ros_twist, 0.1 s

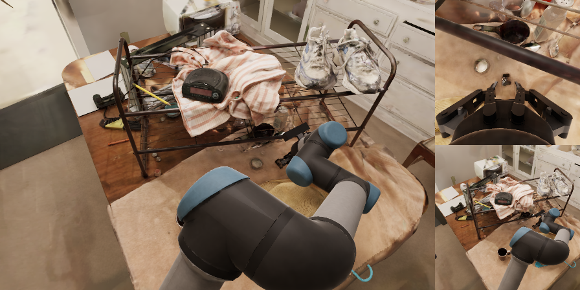R 799 112 50, 19 37 -91, 89 -46 0, 40. Camera 150 8 872, 54 33 -77, 52 -85 0

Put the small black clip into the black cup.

twist: {linear: {x: 0.004, y: 0.015, z: -0.037}, angular: {x: 0.00, y: 0.00, z: 0.00}}
gripper: {position: 0.039}
